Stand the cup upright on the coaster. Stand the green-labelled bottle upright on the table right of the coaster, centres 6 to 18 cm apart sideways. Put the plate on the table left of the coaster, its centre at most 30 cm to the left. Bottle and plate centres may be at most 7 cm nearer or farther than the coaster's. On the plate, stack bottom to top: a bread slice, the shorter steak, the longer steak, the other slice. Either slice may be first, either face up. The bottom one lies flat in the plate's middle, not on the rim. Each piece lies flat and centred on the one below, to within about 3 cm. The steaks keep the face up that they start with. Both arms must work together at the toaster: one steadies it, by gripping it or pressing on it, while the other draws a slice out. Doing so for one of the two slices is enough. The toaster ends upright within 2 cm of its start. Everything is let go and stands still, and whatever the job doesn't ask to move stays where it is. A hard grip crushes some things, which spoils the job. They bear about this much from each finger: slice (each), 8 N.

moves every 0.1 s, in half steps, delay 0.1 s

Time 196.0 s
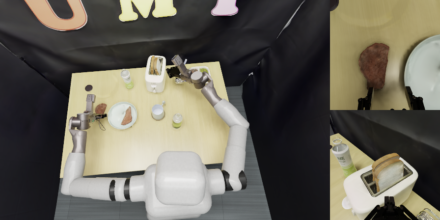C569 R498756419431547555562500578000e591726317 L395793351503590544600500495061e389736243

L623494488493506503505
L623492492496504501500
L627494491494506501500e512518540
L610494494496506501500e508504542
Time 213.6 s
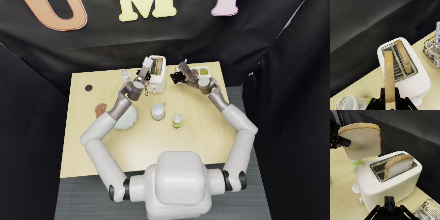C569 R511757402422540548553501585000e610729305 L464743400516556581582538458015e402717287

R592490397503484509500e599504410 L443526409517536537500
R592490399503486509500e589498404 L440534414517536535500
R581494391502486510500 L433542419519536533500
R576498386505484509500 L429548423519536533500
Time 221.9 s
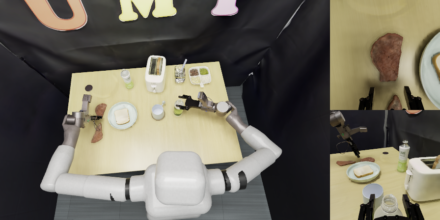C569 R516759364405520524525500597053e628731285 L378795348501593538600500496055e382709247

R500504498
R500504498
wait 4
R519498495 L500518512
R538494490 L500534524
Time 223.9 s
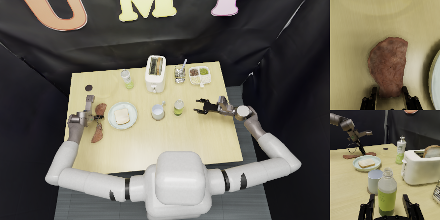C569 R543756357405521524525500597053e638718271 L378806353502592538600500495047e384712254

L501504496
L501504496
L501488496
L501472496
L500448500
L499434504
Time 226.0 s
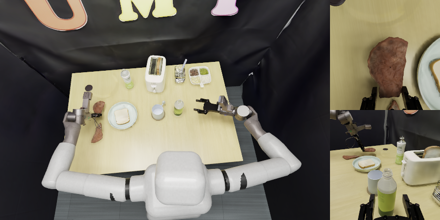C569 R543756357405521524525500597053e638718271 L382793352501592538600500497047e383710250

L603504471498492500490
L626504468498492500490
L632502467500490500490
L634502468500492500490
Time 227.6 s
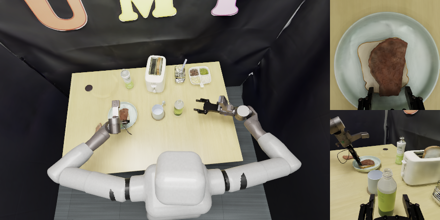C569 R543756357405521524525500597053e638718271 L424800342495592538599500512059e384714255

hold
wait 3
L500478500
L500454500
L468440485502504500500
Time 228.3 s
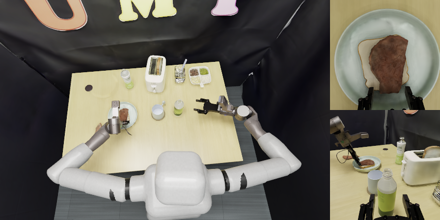C569 R543756357405521524525500597053e638718271 L424797340495593537599500512059e384712251

L436442468502506500500
L401470447502506502500
L390494439502508500500
L382510426498506500506
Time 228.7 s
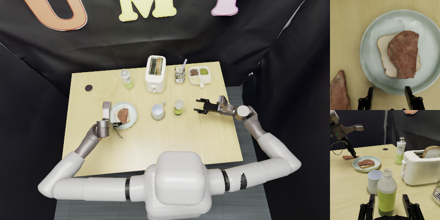C569 R543756357405521524525500597053e638718271 L406790330499592539600500503060e383706234

L380514423498504502506
L393512431498502502500
L406510437498502500500
L434506458
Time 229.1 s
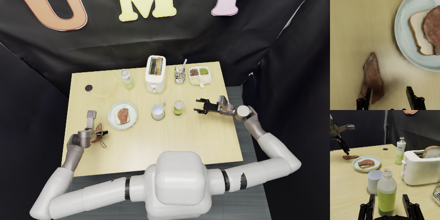C569 R543756357405521524525500597053e638718271 L388792319500592538600500499065e385701221

L454504471498500500500e507476483
L480502487e502484498
L489500494
hold
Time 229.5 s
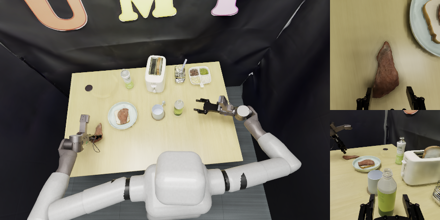C569 R543756357405521524525500597053e638718271 L382793315501593537600500499065e386698218

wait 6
L498512514
L498524526
L502542539
L504556543
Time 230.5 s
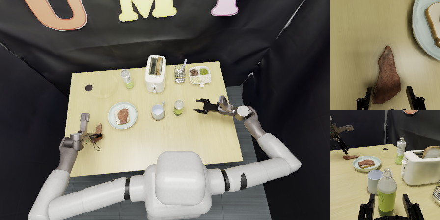C569 R543756357405521524525500597053e638718271 L382797320500592538600500499065e384700222

L504556527
L503552509
L500536498
L501522496
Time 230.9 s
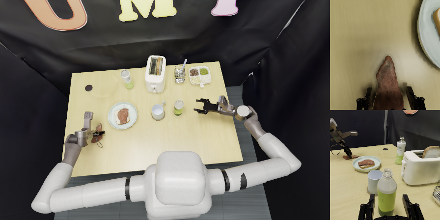C569 R543756357405521524525500597053e638718271 L382806324500593538600500499065e383703229

L500508498500502502460
L500504498500502502460
L502504500500500500460
L502504498500500500460
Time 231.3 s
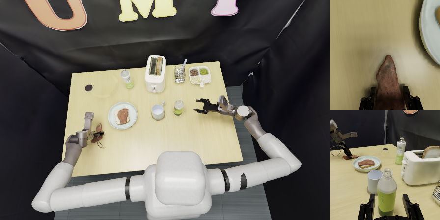C569 R543756357405521524525500597053e638718271 L382806324500593538600501499051e383704229

L502502498500500500460
L502502498500500500460
L502486498
L502470498
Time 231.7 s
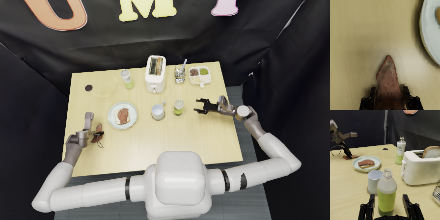C569 R543756357405521524525500597053e638718271 L382806323500593537600501499051e383703229

L501448504
L501434506
L501444506
L501460506
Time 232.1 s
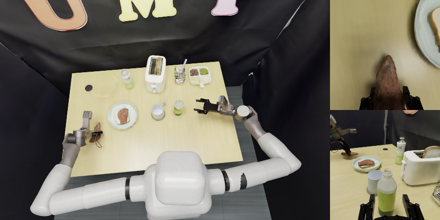C569 R543756357405521524525500597053e638718271 L382796323500593537600501499051e383702226

L501480504
L501490504
L500494502
L500494502
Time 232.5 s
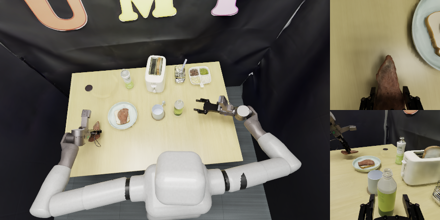C569 R543756357405521524525500597053e638718271 L382794324500593538600501499051e384702225

L500496502
L502496502
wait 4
L516498513
L532498527500496500490
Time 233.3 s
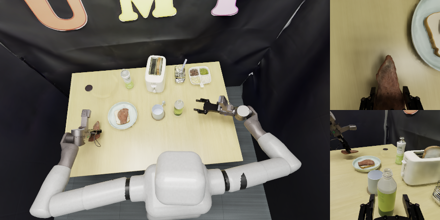C569 R543756357405521524525500597053e638718271 L383794324499593538600501500051e383703227

L567496553500494500490
L587496566500494500490
L607494581500494498490
L609494585502492498490
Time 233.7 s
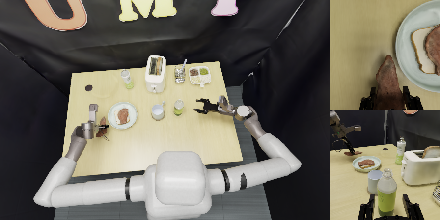C569 R543756357405521524525500597053e638718271 L397793335497593537600501507051e383707238

L610492587502492500490
L607492583502490500490
L587506568502494498490
L563520550500496498490e524540568
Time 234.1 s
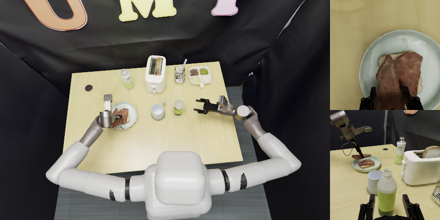C569 R543756357405521524525500597053e638718271 L418792351495592538599500513051e385715256

L527526524e515532535
L513526506
L498516500500500502515
L500508500500500500515
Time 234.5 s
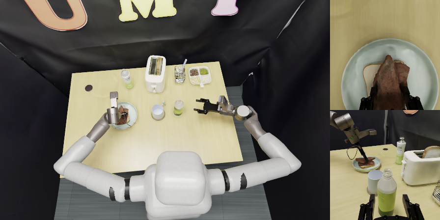C569 R543756357405521524525500597053e638718271 L421796354494593537599500514057e387719262

L502504500500500500513
L500504498
hold
hold
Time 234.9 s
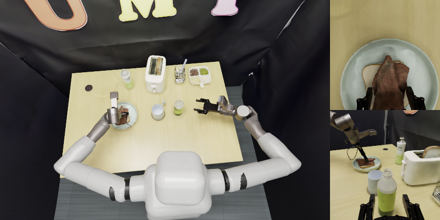C569 R543756357405521524525500597053e638718271 L421797354494593537599500514065e387719263

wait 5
L500476500
L502452502
L526424528508502499500
L553412548516506500500
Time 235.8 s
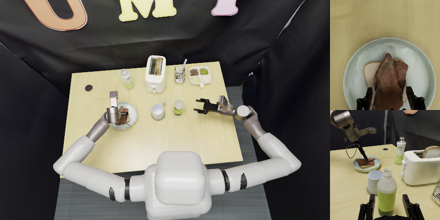C569 R543756357405521524525500597053e638718271 L422790355494592538599501515065e388718265

L587422570522512499500
L603436580526512500500
L609446583526512500500
L609446583524514500500
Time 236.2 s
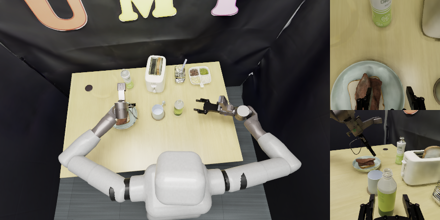C569 R543756357405521524525500597053e638718271 L441777369496585553600500507065e393719275

L607446583524514500466
L607444585526512500465
L609446583527512498475
L609450583525512498494
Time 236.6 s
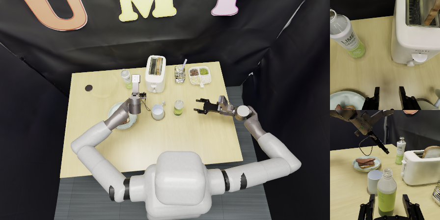C569 R543756357405521524525500597053e638718271 L464765388502572569600500497031e405721290

L599462592520510499500
L592470601518510501500
L563492603512506500500
L537510601
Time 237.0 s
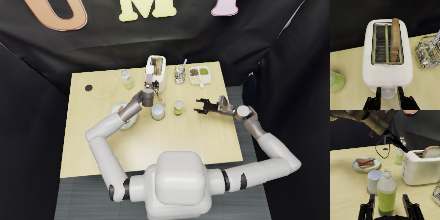C569 R543756357405521524525500597053e638718271 L480760405507564576600500490030e417721300

L511516574
L505510549e544506519
L500504524e523510508
L503504507
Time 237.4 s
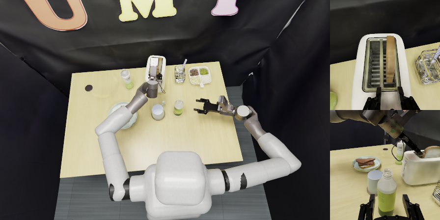C569 R543756357405521524525500597053e638718271 L482763416506564577600501491030e426721305

hold
hold
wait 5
L502504512500504500500
L502508525500508500500
